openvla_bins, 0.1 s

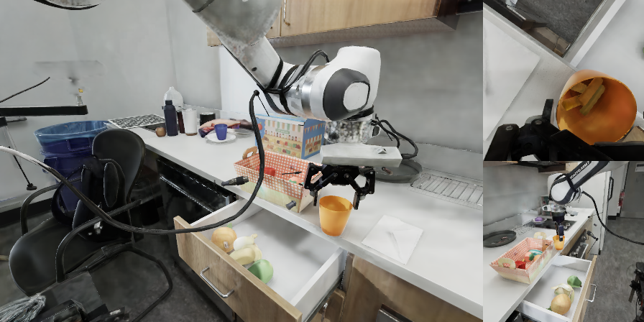R 225 110 575, 0 93 36, -98 -6 17, 88. Camera 587, -2 -93 -36

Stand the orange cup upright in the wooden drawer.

128 129 128 128 128 128 255
